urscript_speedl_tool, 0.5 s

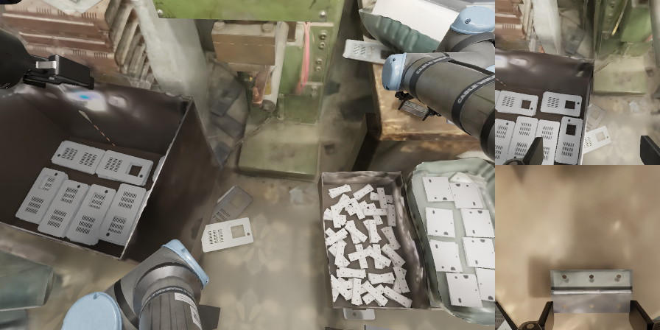R 439 747 536, 0 100 0, 79 0 -61, 71. L -339 346 347, 5 88 48, 99 1 -11, 87. Camera 771, -8 89 45, 100 9 0

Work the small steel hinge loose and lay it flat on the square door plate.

speedl(in_tool([-0.063, 0.096, 0.005, -0.07, -0.12, -0.58]), a=5) # right
rq_move(165) # right
speedl(in_tool([0.000, 0.000, 0.000, 0.00, 0.00, 0.00]), a=5) # left
rq_move(0) # left
